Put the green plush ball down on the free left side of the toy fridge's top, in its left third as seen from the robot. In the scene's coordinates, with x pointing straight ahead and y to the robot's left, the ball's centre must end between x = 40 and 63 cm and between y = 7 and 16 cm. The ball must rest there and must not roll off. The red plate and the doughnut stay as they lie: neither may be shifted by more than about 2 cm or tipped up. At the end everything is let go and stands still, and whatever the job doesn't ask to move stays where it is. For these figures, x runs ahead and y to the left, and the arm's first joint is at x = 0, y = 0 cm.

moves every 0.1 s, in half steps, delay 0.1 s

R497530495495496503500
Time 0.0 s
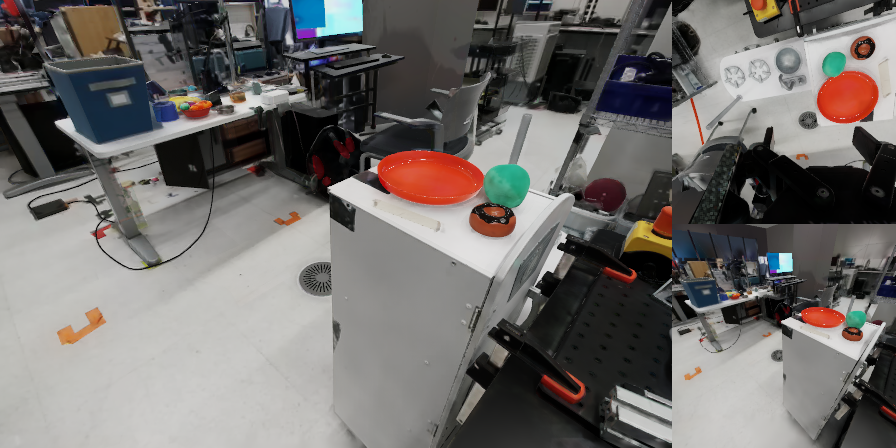C535 R578486372506597523414517453088e644416258

R491558492489494506500
R486584489484490509500
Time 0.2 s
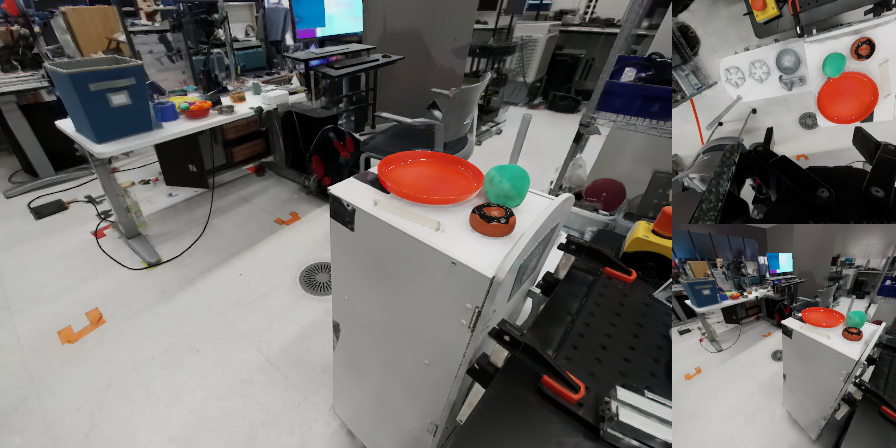C535 R578488371506597522414516452088e643416258

R484598489481488513500
R482600489481486513500
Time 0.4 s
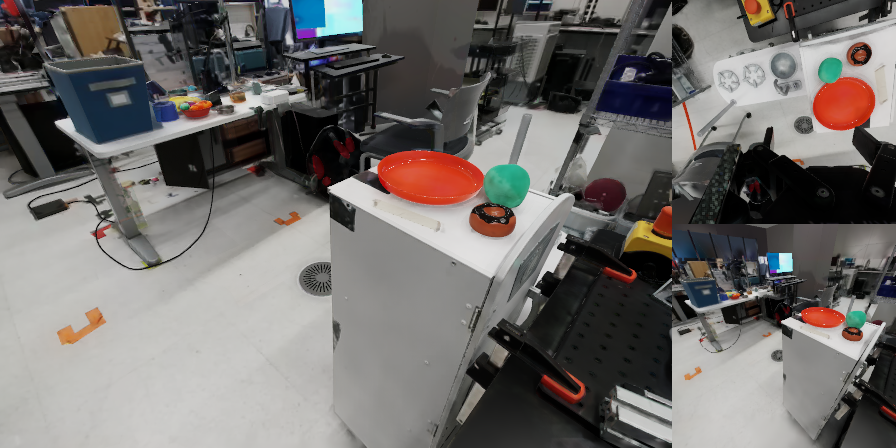C535 R578494370504598519414513450088e643416260

R482600489481486515500
R480598488481486515500
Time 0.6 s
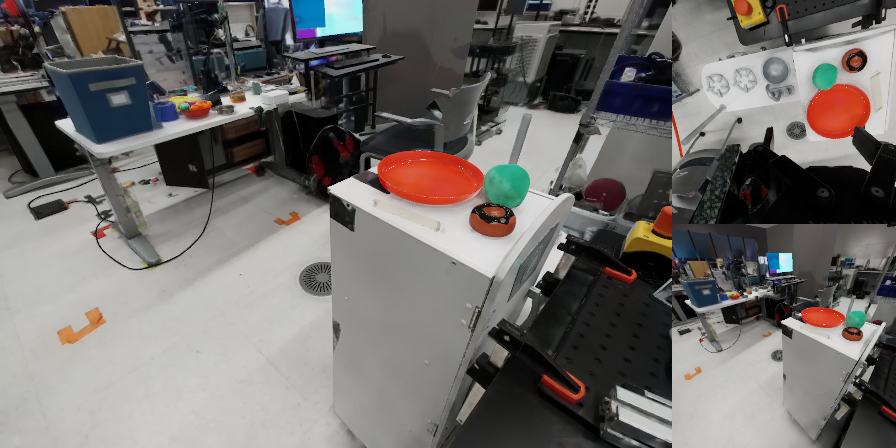C535 R577502370501599514415508448088e642416262

R480596488481486515500
R483566491488488510500
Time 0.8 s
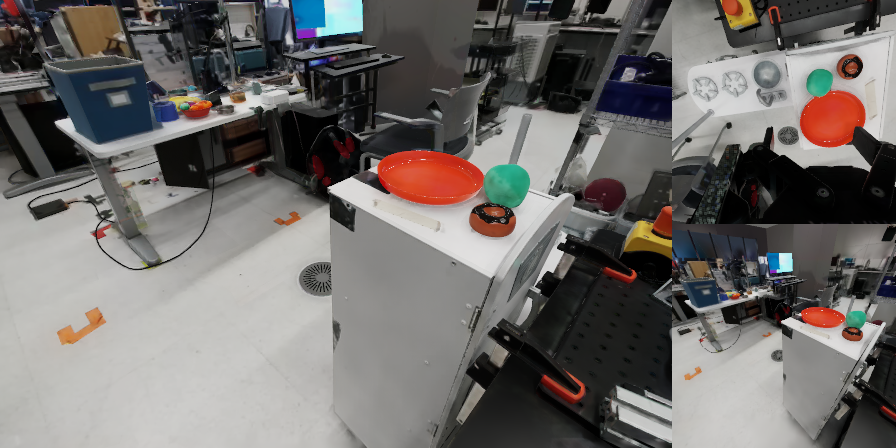C535 R576509368497600508417503445088e641415265

R483566493488488510500
R479570490486488512500
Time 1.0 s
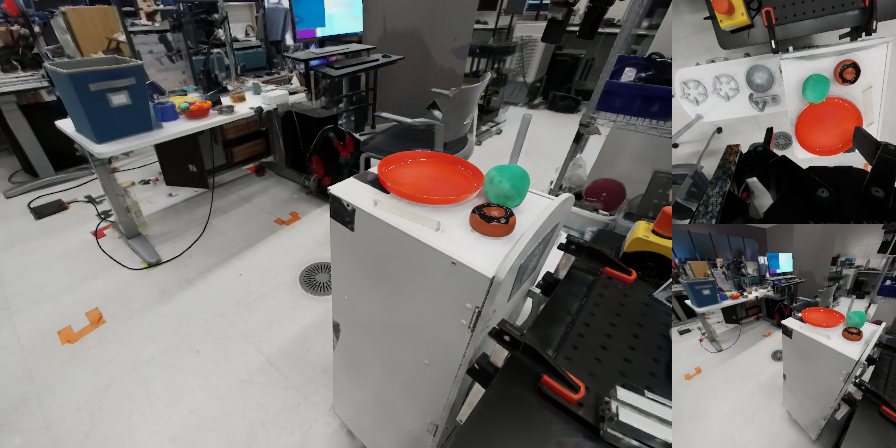C535 R575516368496600504418499443088e640415268

R478584488483486515500
R483566493488490512500
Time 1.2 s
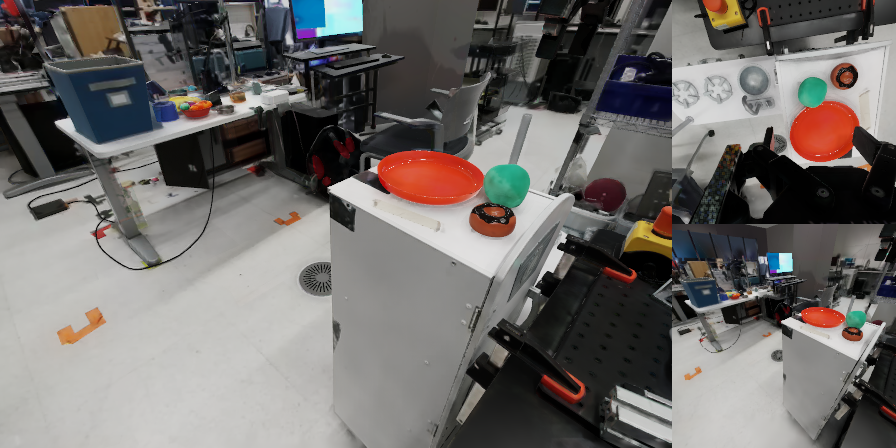C535 R574520366493600500420495441088e639415270

R485570495488490510500
R483570495488490510500
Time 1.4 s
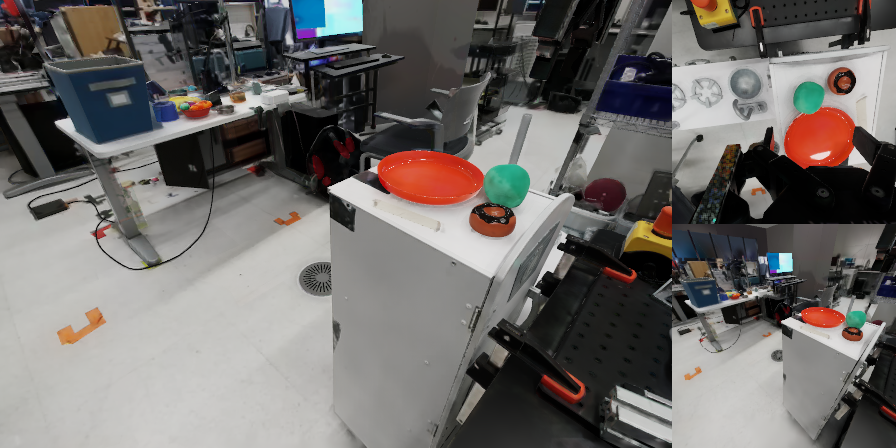C535 R573526366491600496421490439088e637415273

R481570493488490512500
R483566495488490512500
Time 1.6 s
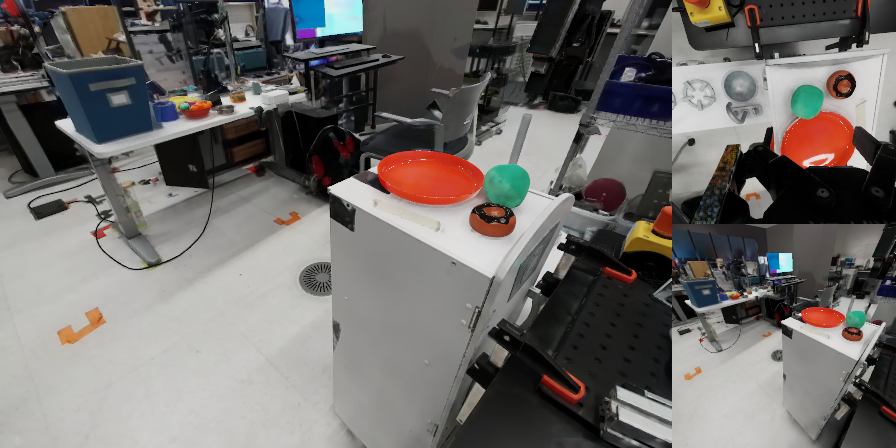C535 R572531365489599493423487438088e635415276

R484558497492492509500
R486548500495494507500
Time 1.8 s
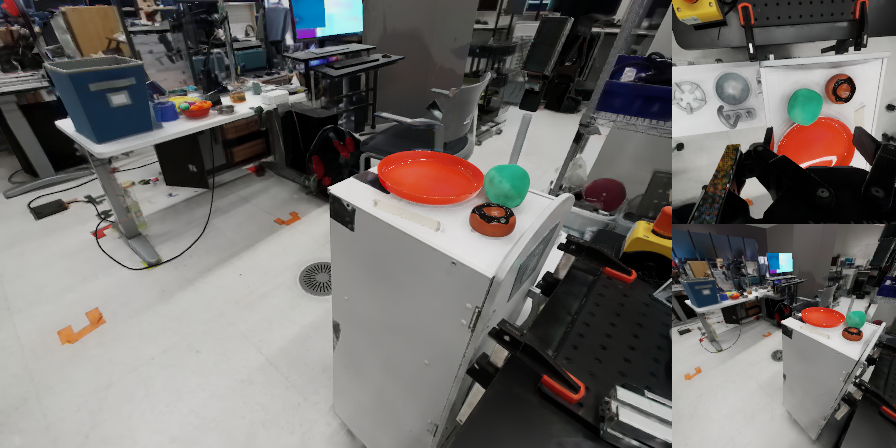C535 R572537364487599489424483437088e633416279

R486538500499496506500
R488528500
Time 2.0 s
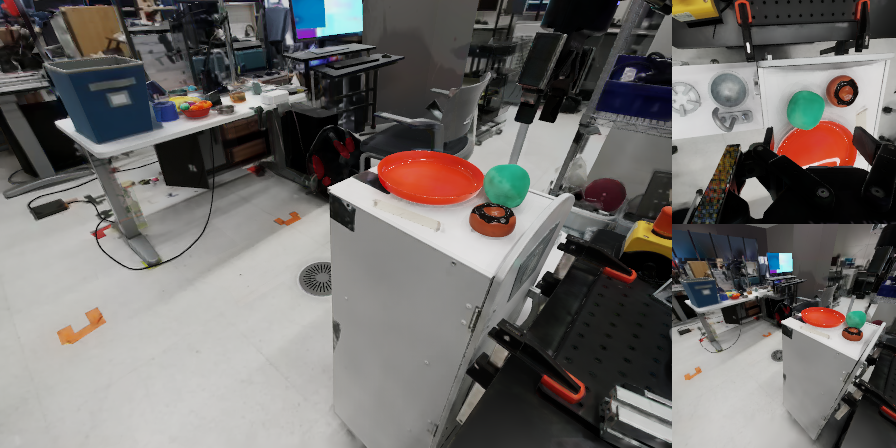C535 R571540364486598487425481437088e631416282

R490522498
R490520498
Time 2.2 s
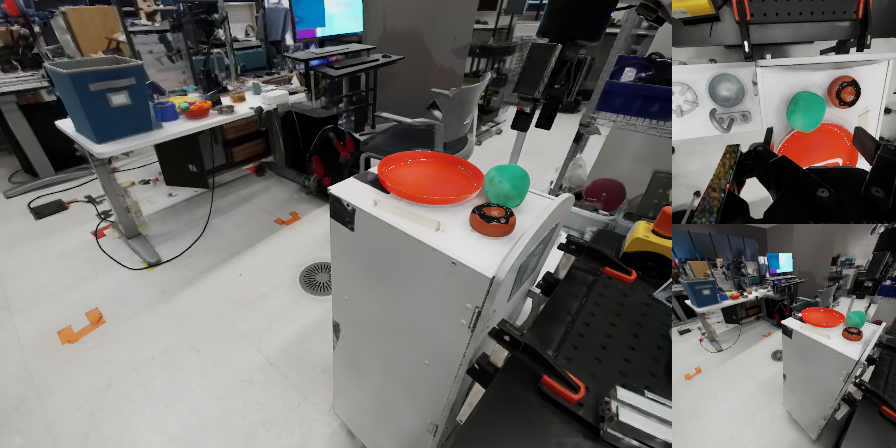C535 R571543363486598487425481437088e630417283

R490518498499498504500
R492518499
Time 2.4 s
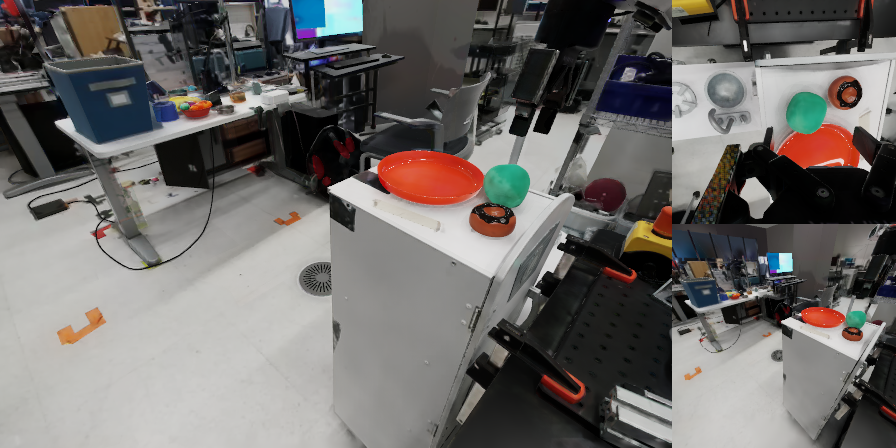C535 R570544363486598487425481436088e629417283

R492518501
R491512503
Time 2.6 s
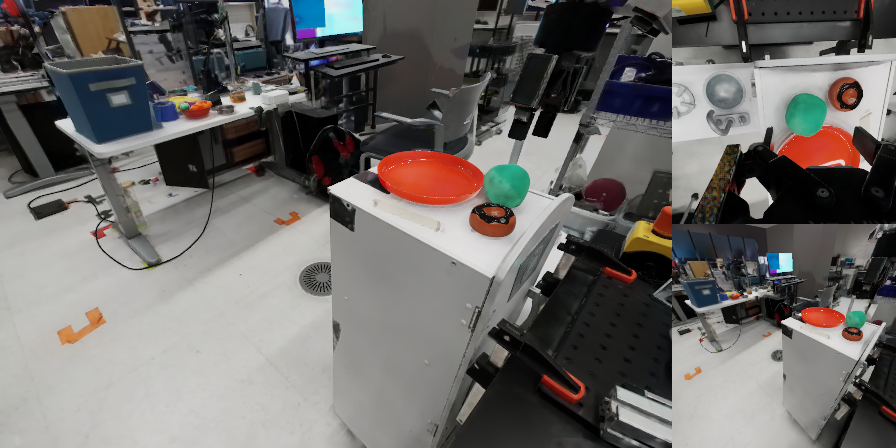C535 R570545363486598486425480436088e629417284

R493506503
R493502503
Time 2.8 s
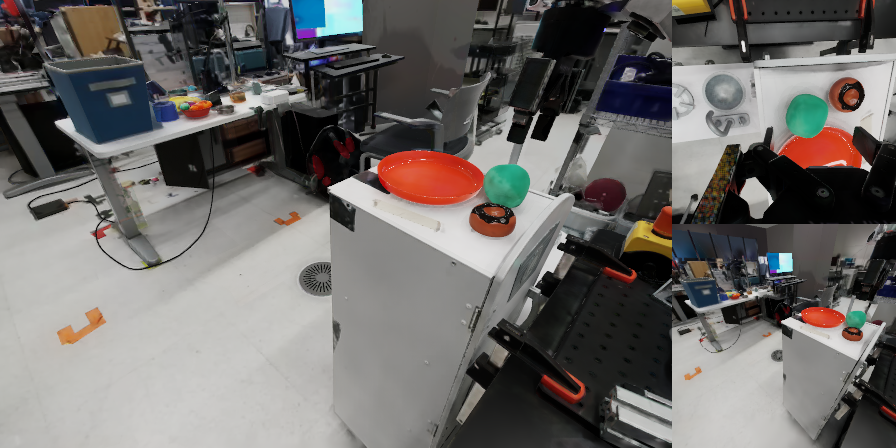C535 R570546363486598486425480436088e628417285

R493500503
R493500503
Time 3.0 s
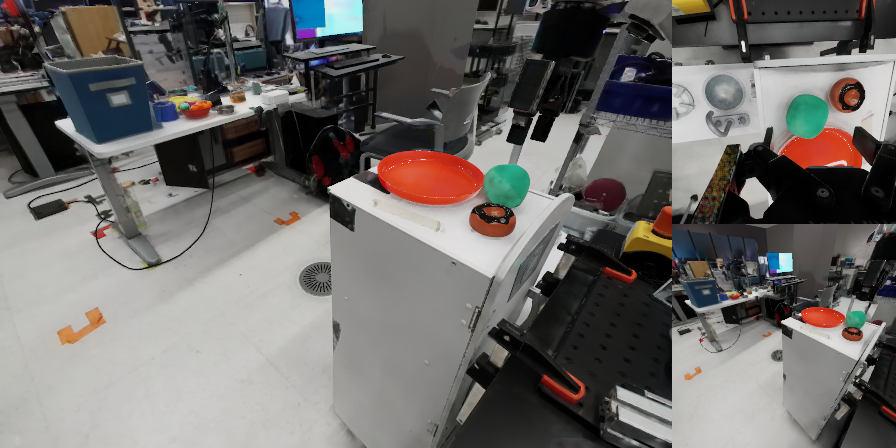C535 R570547363486598486425480436088e628417285

R493500503
R496500501
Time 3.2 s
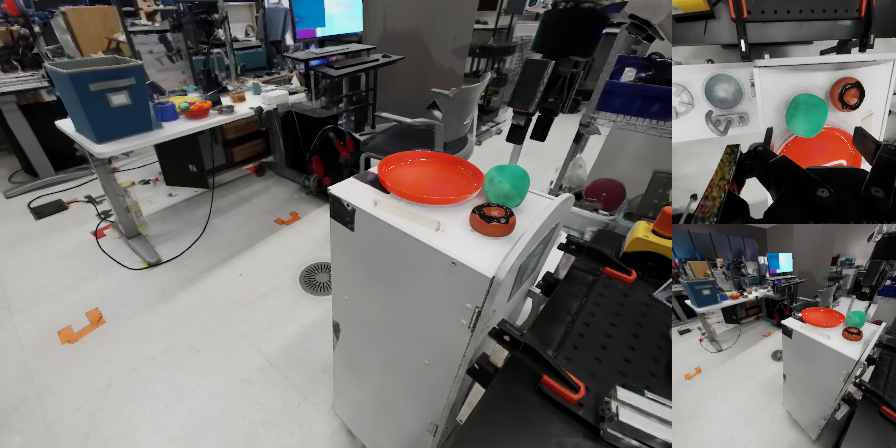C535 R570546363486598486426480436088e628417285

hold
hold
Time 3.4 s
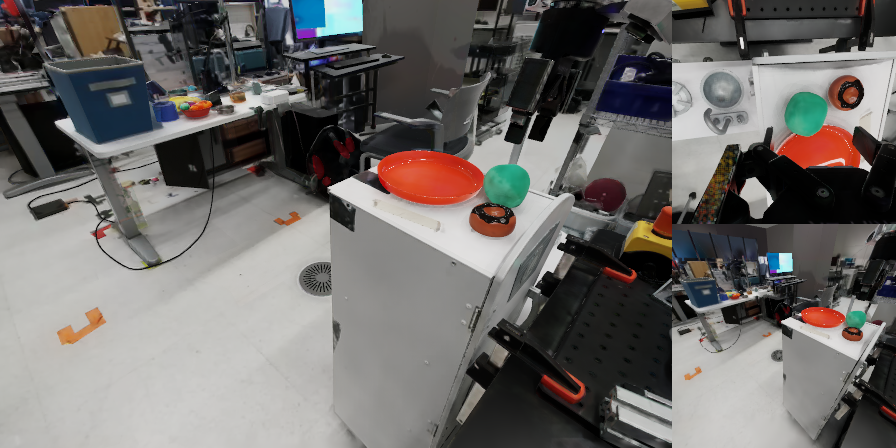C535 R569546363485598486426480436088e628417285

hold
hold
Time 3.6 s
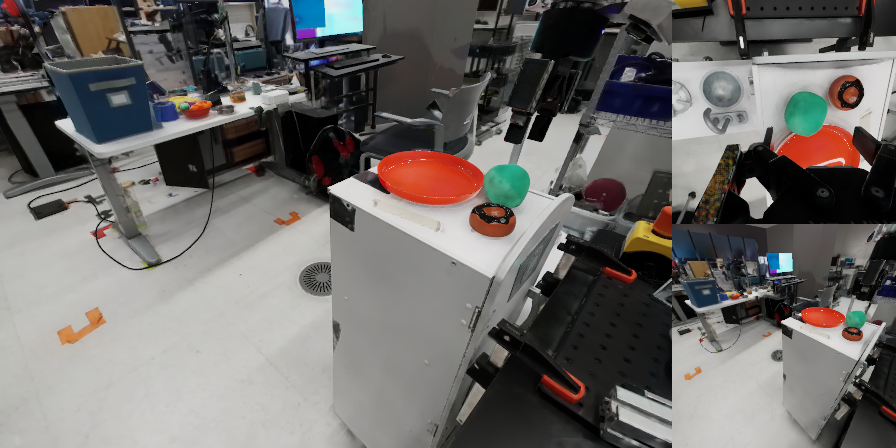C535 R569547363485598486426480436088e628417285

hold
R496522497
R493544495
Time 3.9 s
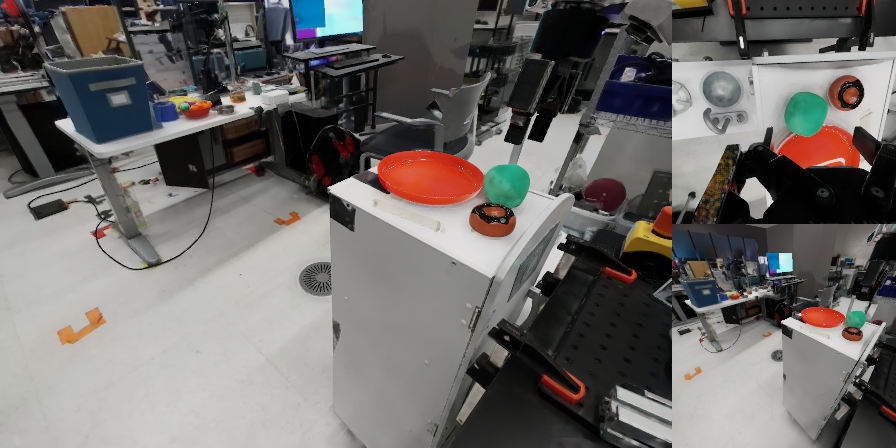C535 R569547363485598487426479436088e628417285

R493544493500498500500
R493552493
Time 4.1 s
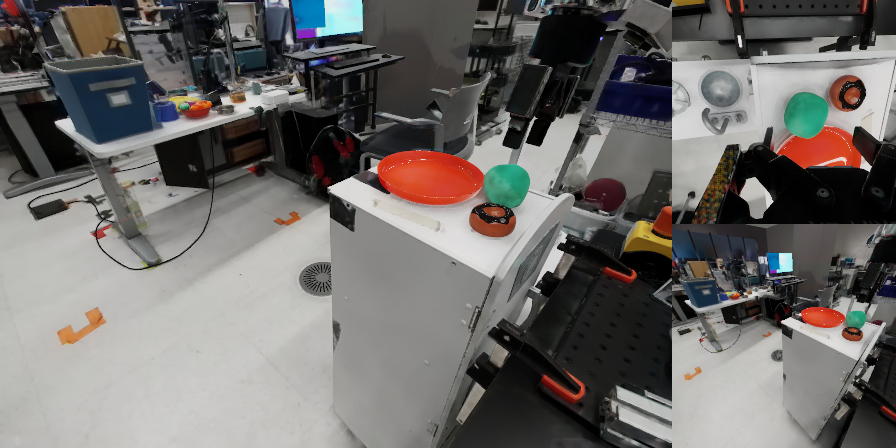C535 R569549363484598487426479436088e627417286

R491548494
R490544496
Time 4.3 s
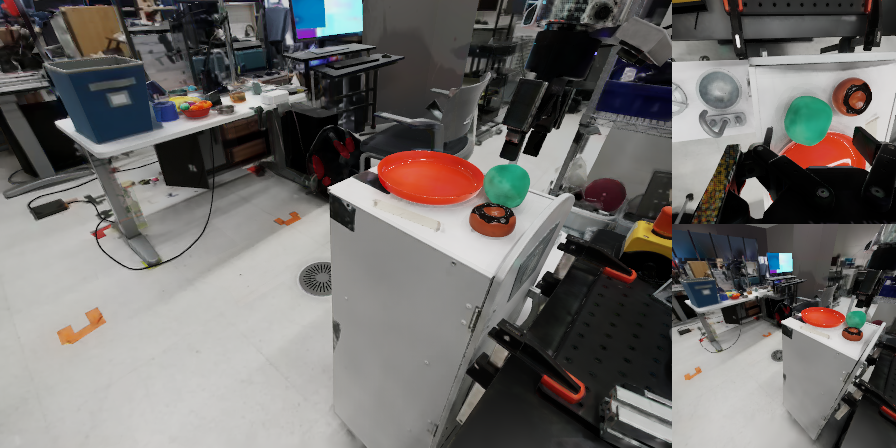C535 R569553362484598487426479436088e625418288

R490540496
R490532496
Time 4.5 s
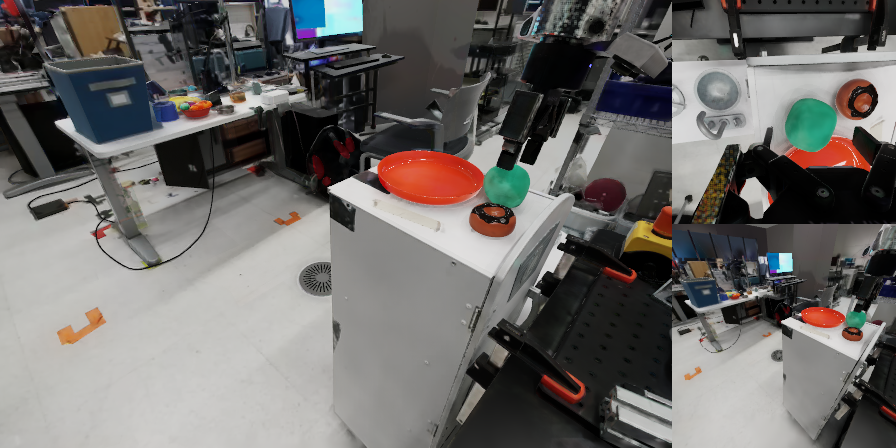C535 R568556362484598487426479435088e624419289

R490526496
R490522496
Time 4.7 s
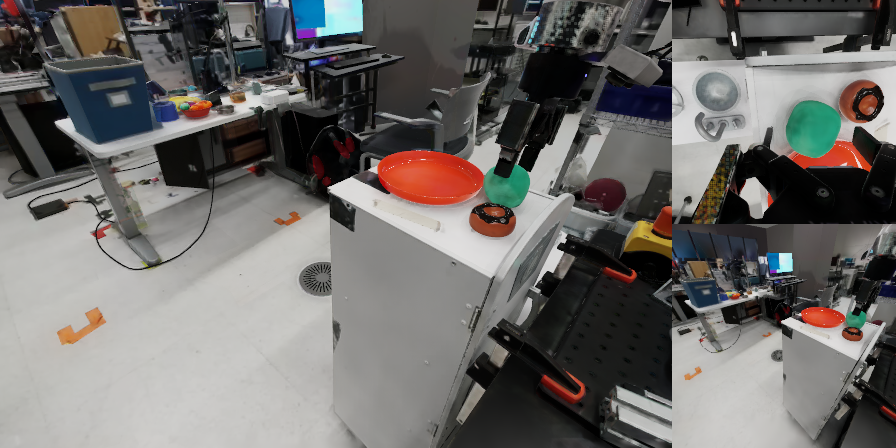C535 R568559361485598487426480435088e622419291

R490520496
R490518496
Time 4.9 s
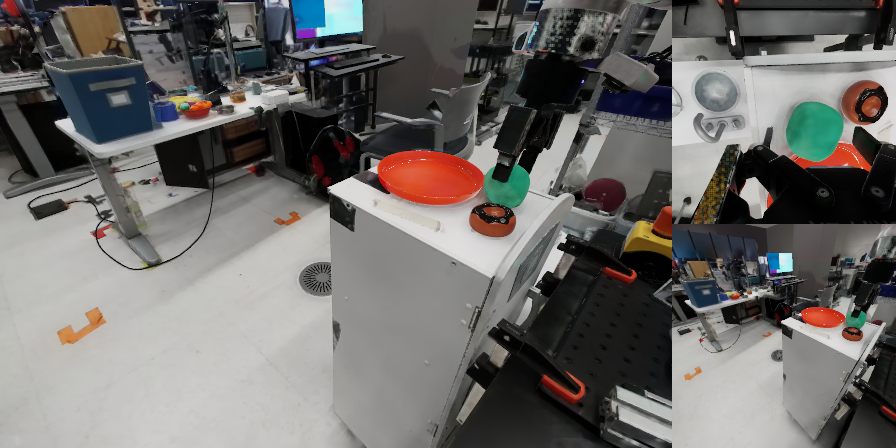C535 R568560361485598487426480435088e621420292

R491520494
R492514497
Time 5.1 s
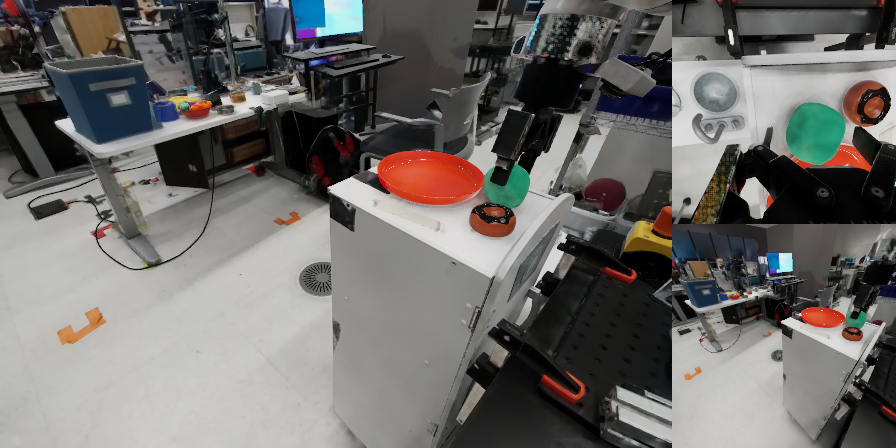C535 R567562361485598487426480435088e620420292

R494510497
R494504497
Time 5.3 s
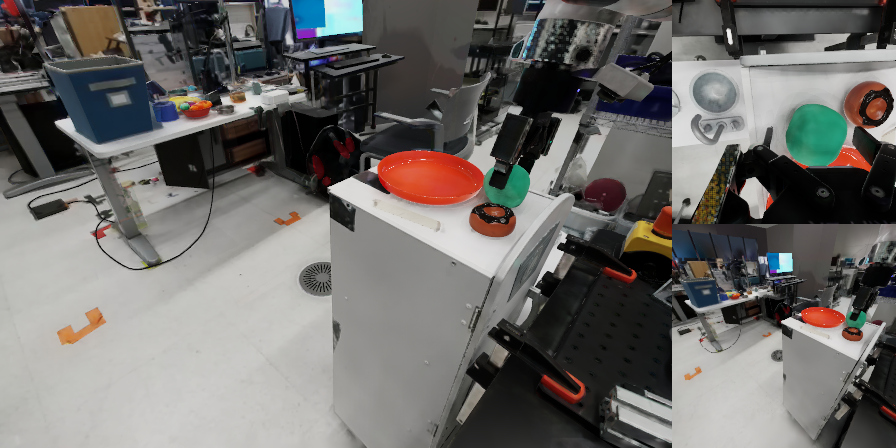C535 R567563361485598487426480435088e620420293

R494502499
R494500499
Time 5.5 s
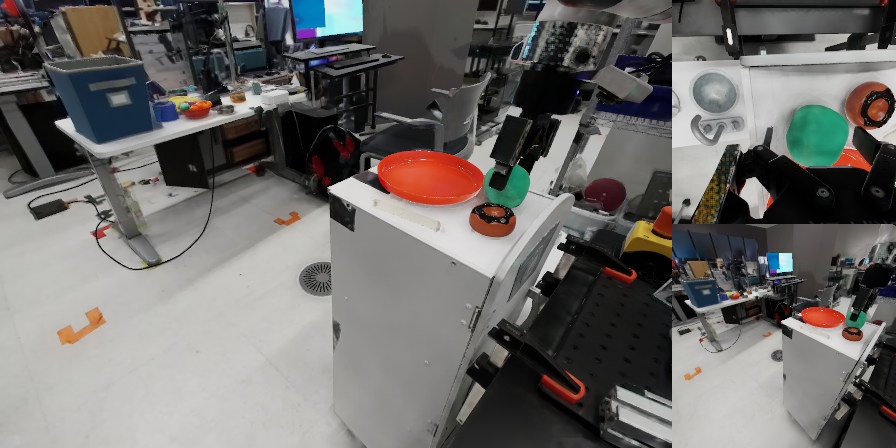C535 R567563361485598487426480435088e620420293

R494500499500500502460
R494500499500500502460
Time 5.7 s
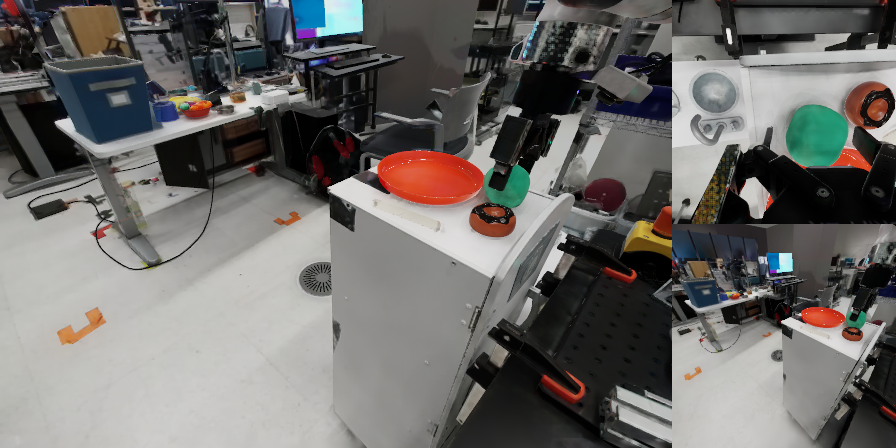C535 R567563361485598487426480435087e620420293

R498500500500500500460
R502500500500500500460
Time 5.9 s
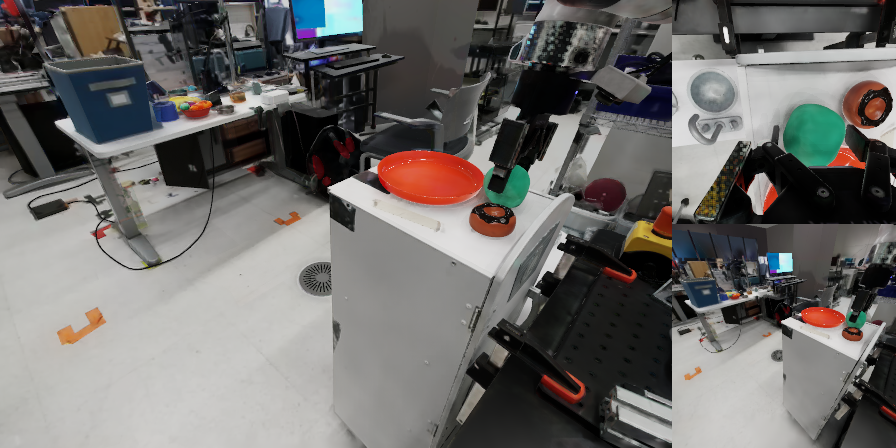C535 R566563361484598487427479435071e619420293

R504500503500500500460
R504500503500500500460
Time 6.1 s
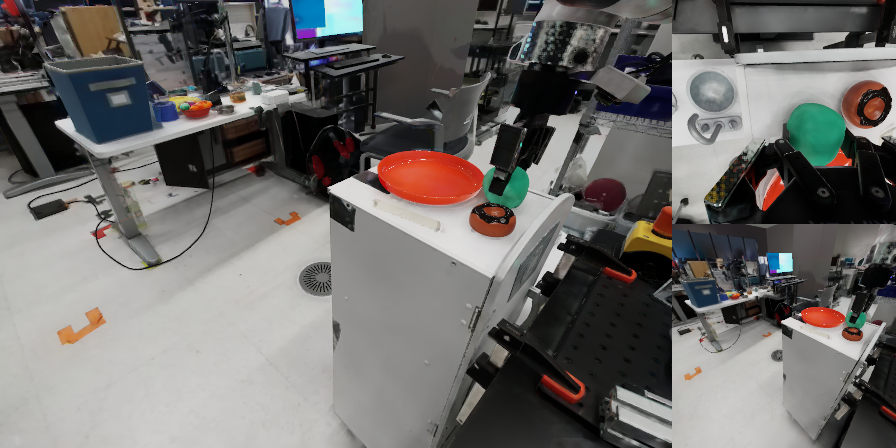C535 R566563361484598487427479435055e619420293

R502500500500500500460
R502500500500500500460
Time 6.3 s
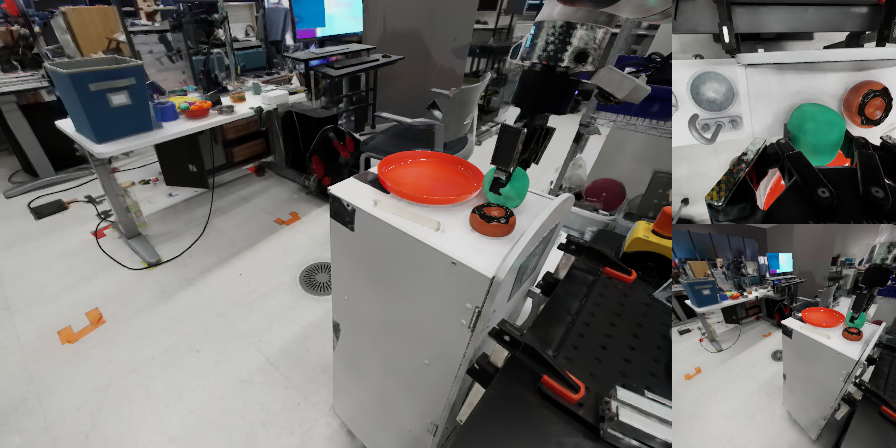C535 R566563361484598487427479435054e620420293

R502500500500500500460
hold
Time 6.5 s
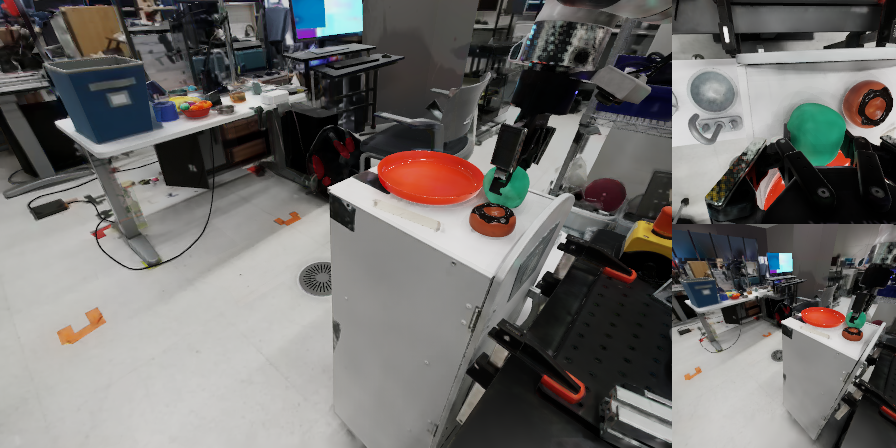C535 R567563361484598487427479435054e620420293

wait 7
R500476498
R500450498
R482418489
R465390478
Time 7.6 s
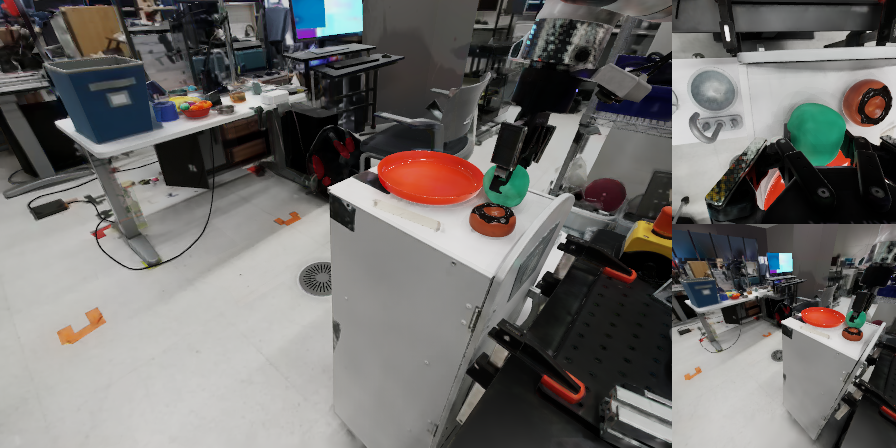C535 R566562361484598487427479435054e620420292

R444400462
R428424449
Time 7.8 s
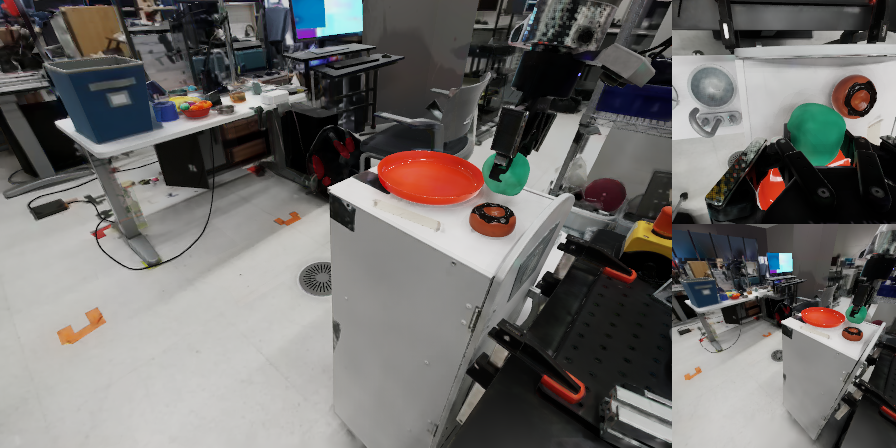C535 R564556361483598487428479434054e623419289

R423452442
R421476439497502493490
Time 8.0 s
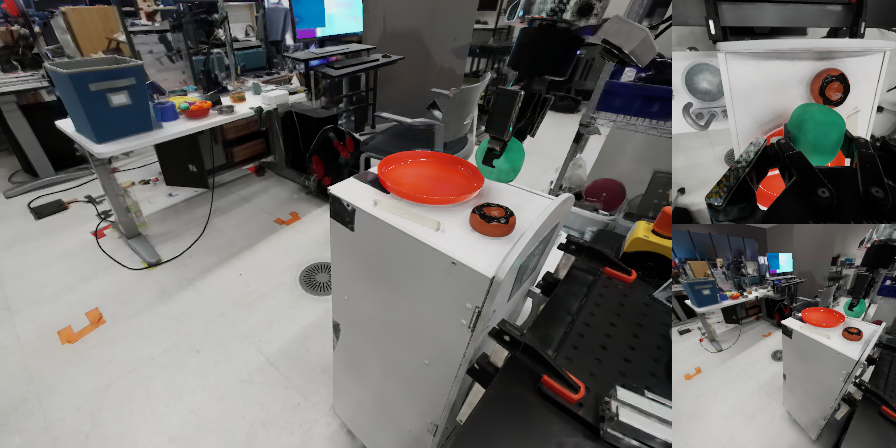C535 R558550358482598488428478434054e624418286

R421486443495504493490
R422488450497504493490
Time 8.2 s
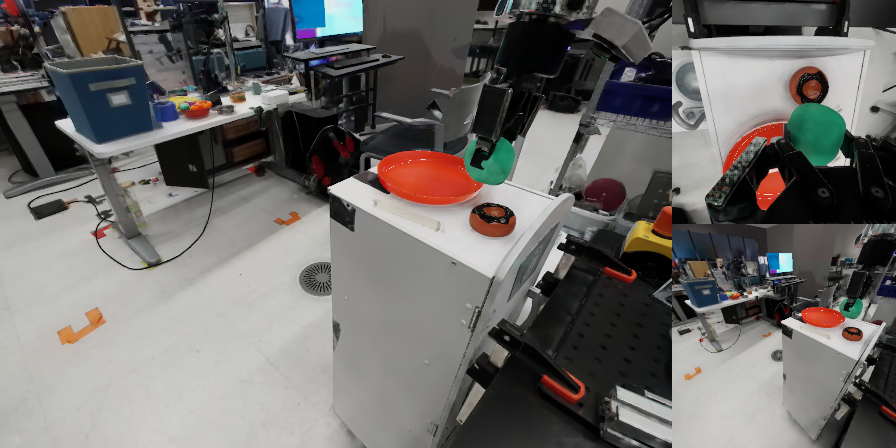C535 R552549353482598487428478434054e624418284

R421504456497504493490
R423520462497504493490
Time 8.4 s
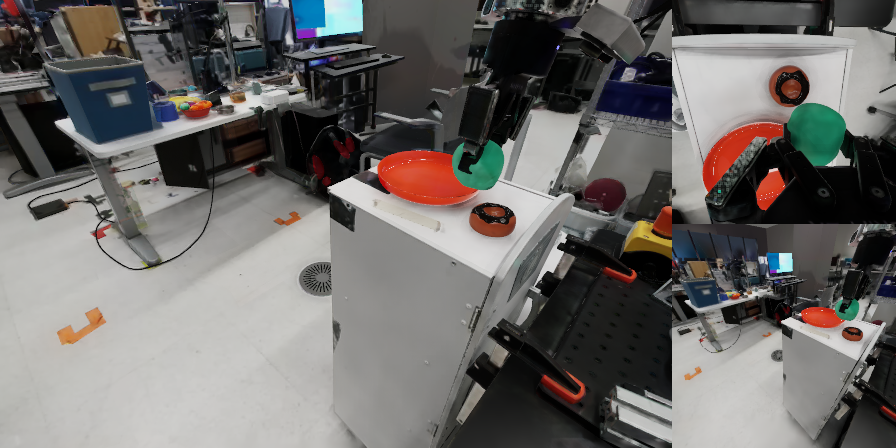C535 R546548349482598487428478434054e623418284

R429532467499504494490
R446528482499506496490
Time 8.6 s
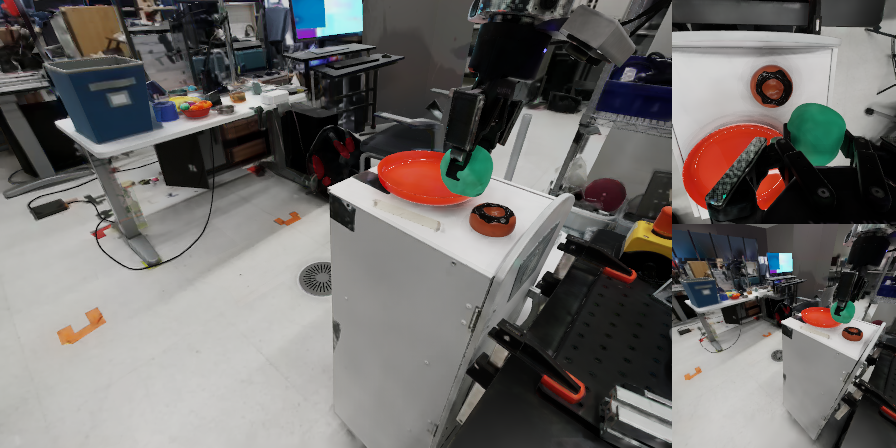C535 R541549345483598486428478434054e621418284

R461536493501506496490
R473536501500506498490
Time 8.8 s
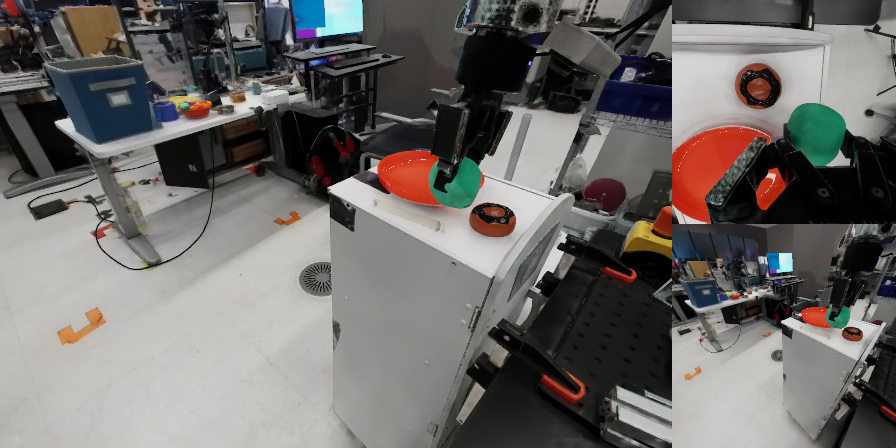C535 R538552343484598486428479434054e618419286

R479538502
R480534500
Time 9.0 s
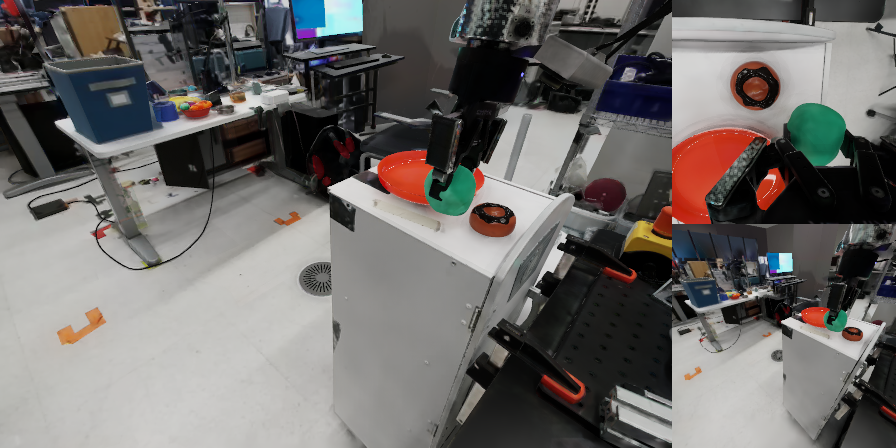C535 R537555343484598487428479434054e616420287

R480528498
R480522498
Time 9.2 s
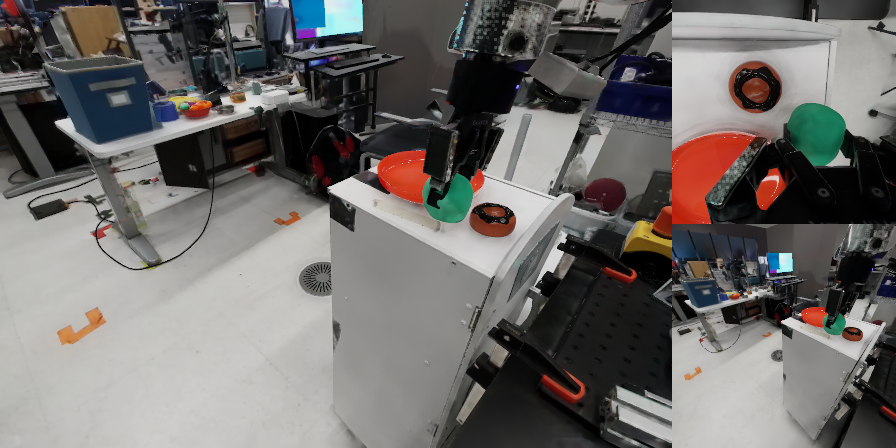C535 R537558343485598487428480434054e614420288

R482518501
R482516501
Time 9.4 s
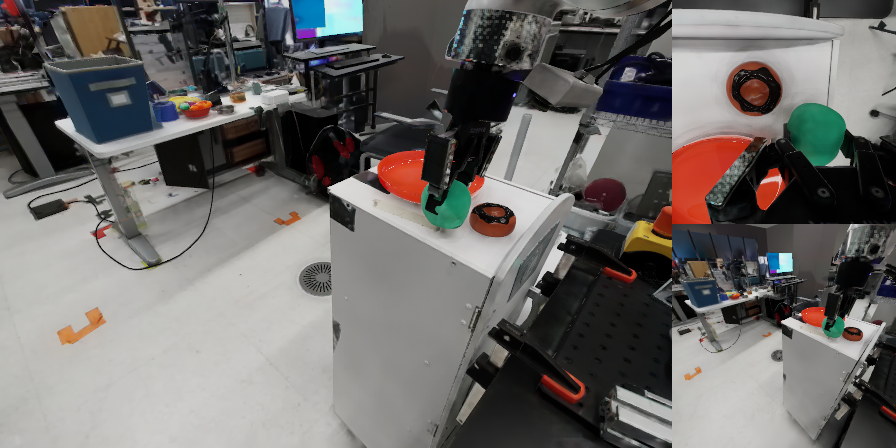C535 R537560343485598487427480434054e613421289

R482516501
R482516501
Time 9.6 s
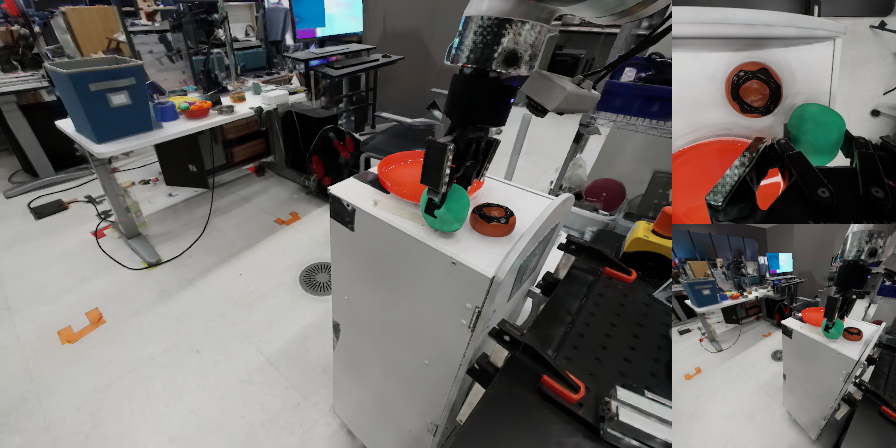C535 R537561343485598487427480435054e612421290

R482510501
R484504501
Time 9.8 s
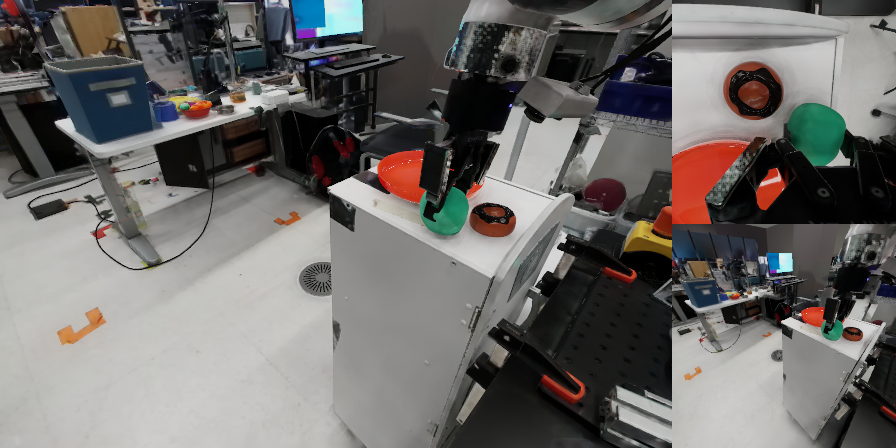C535 R537563343485598487427480435054e612422291

R484500501
R484498501
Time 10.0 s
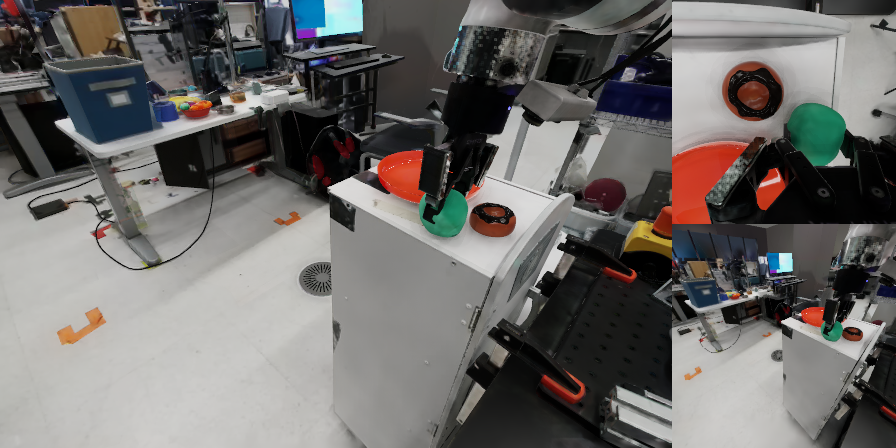C535 R537563343485598487426480435054e611422291

R484498501
R484498499
R486500500
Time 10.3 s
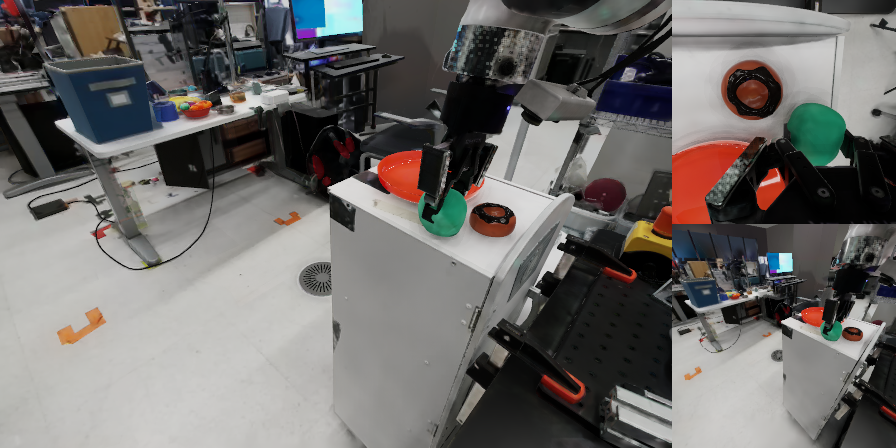C535 R536563343485598487426480435054e611422291

R492500501
hold
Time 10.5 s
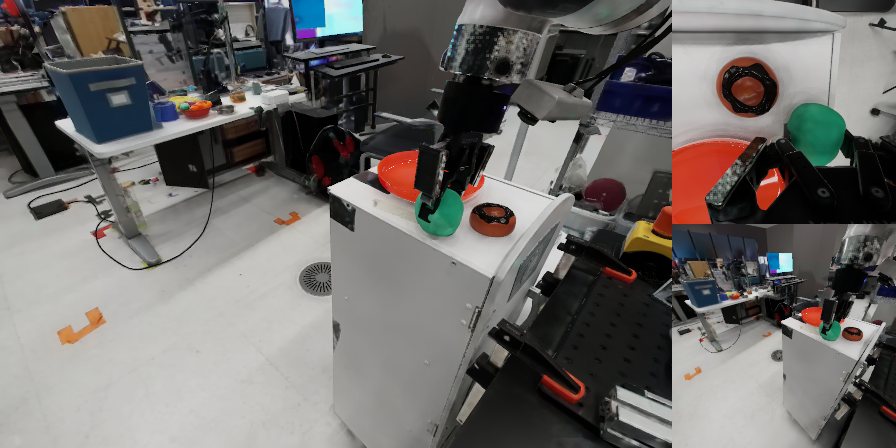C535 R535563343484598487427479435054e611422291

hold
hold
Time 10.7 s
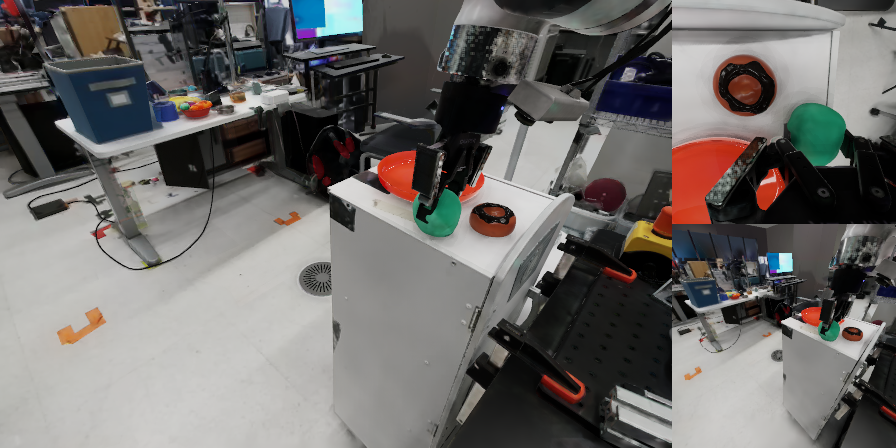C535 R534563343484598487427479435054e610423291

hold
R502500500500500498527
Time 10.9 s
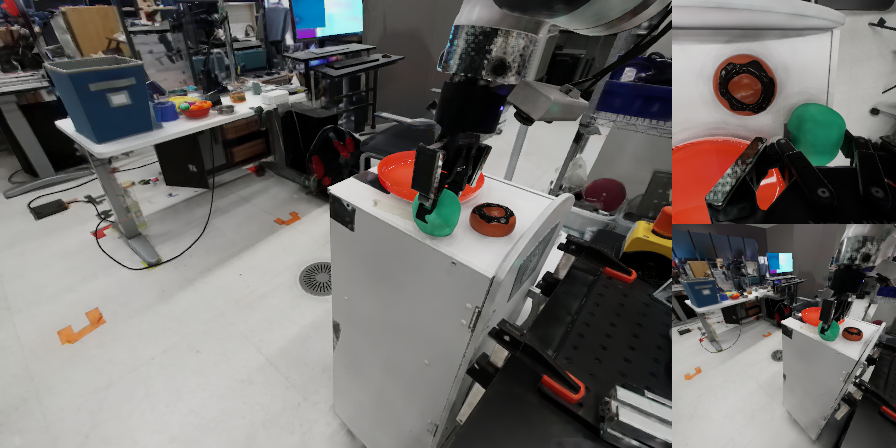C535 R534563343484598487427479435054e610423291

R502500498500500498527
R502500498500500500527
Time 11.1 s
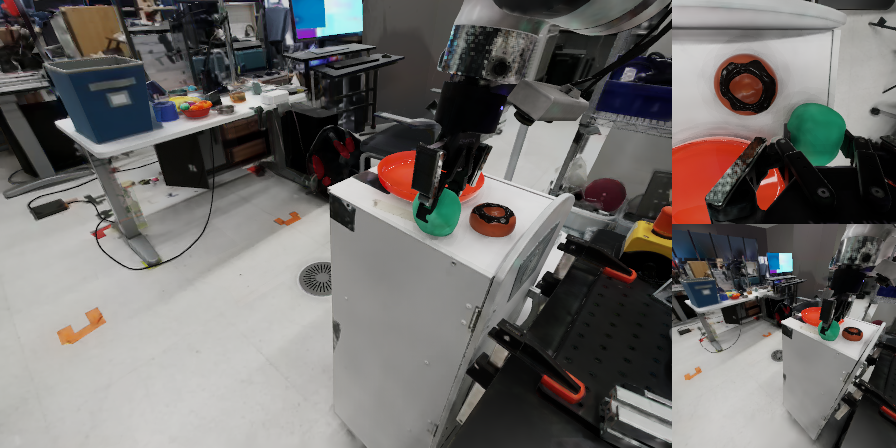C535 R535563343484598487427479435058e610423291

R502500498498500500519
R502500498498500500510
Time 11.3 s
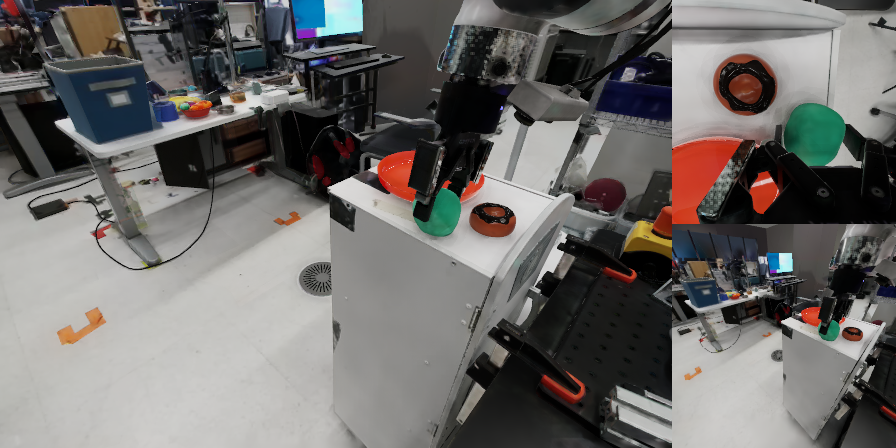C535 R534563343484598487427479435075e610423291

hold
hold
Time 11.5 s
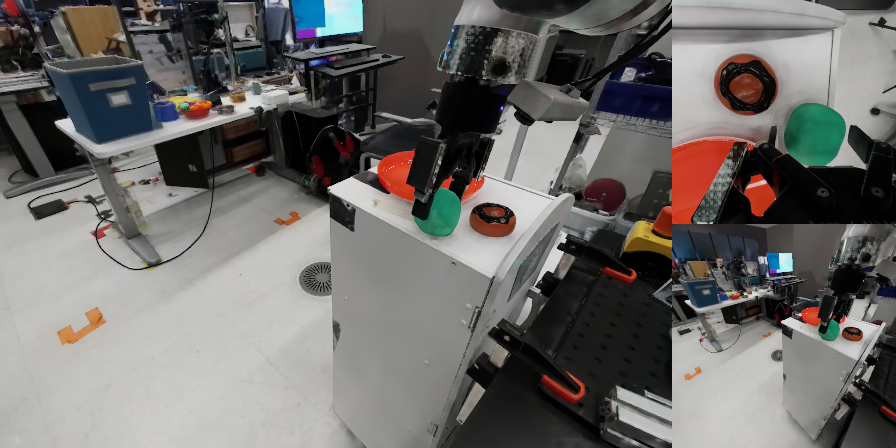C535 R535563343484598487427479435081e610423291

hold
hold
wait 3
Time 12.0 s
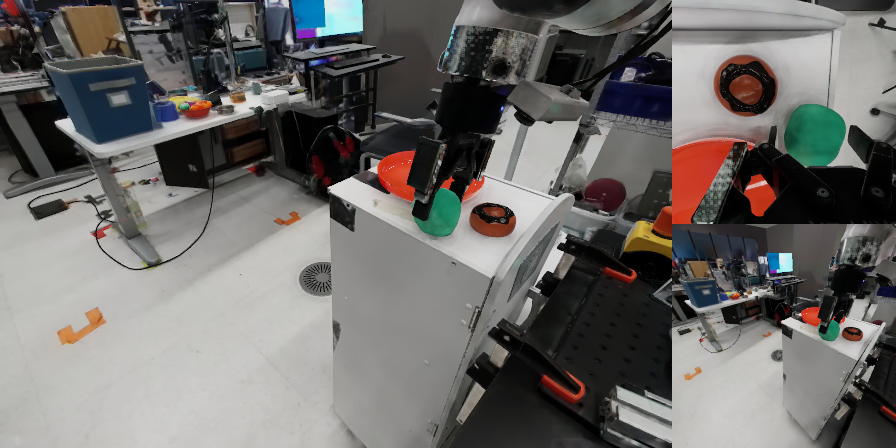C535 R535563343484598486426479435081e610423291

R503472505
R508448510
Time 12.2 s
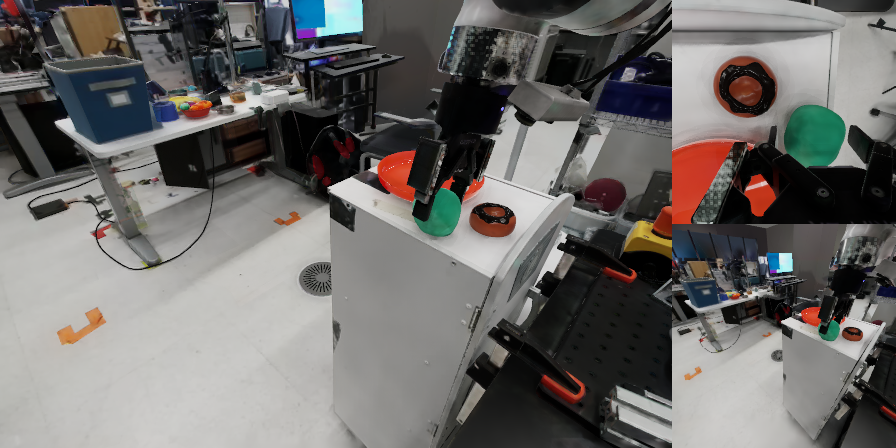C535 R535563342485598486426479436081e610423291

R514416515500500500508
R522390516502500498508
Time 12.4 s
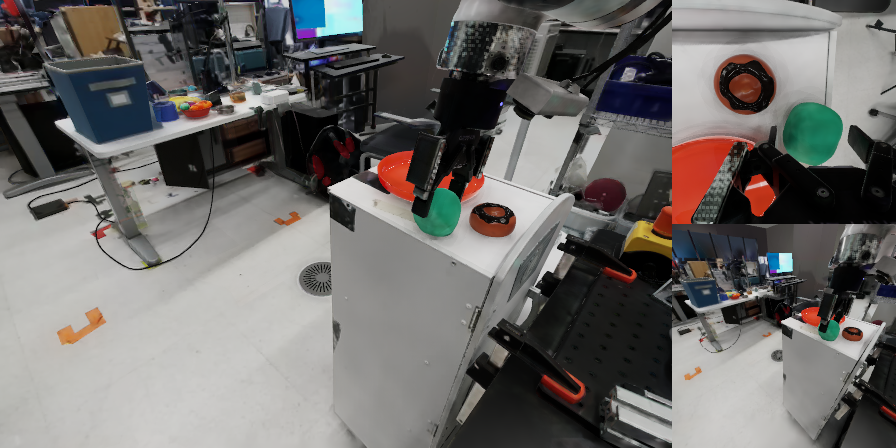C535 R534561343484598485426478436082e611422291

R526384515504500499506
R529388511
